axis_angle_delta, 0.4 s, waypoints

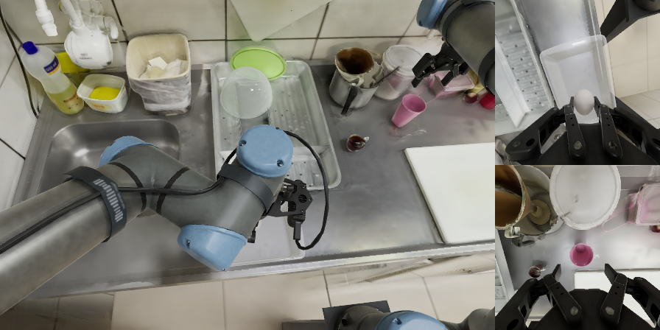R 619 -622 297, 0 0 -100, 0 -100 0, 87. L 269 -59 250, 0 1 -100, -97 24 0, 41. Camera 72 0 871, 48 -10 -87, -10 -99 6

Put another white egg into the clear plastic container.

right position: 0.0 0.0 0.0; rotation: 1.00 0.06 0.07 0.2; gripper: 8.7
left position: -0.4 -1.4 -0.1; rotation: -0.60 0.40 0.69 0.1; gripper: 4.0
